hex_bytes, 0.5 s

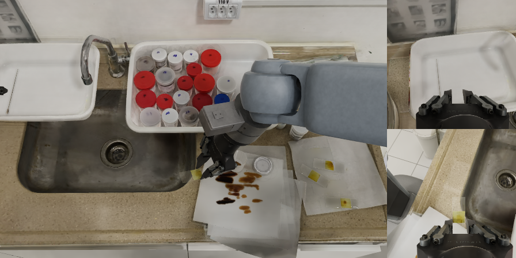R 17 736 249, -35 93 -14, -35 1 94, 24. L -459 714 445, 7 86 50, 99 0 -13, 22. Camera 836, 0 90 43, 100 0 0

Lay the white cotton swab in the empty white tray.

800800800800800800DD56F7AAF71B75C86C8FBC94
